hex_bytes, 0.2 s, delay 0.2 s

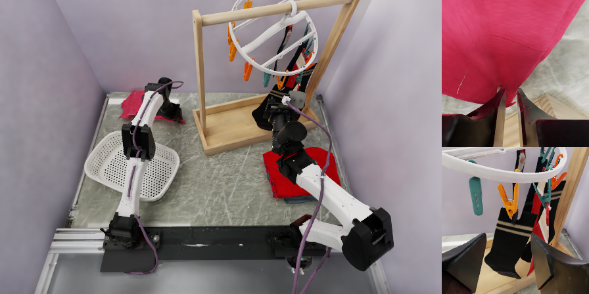R 211 589 546, 11 -18 98, 99 -2 -11, 55. L -182 937 729, 9 97 23, 35 -25 90, 14. Camera 957, 2 85 52, 100 -2 0

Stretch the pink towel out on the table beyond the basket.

8008008008008008005FA7F87FF7D68087F182778E
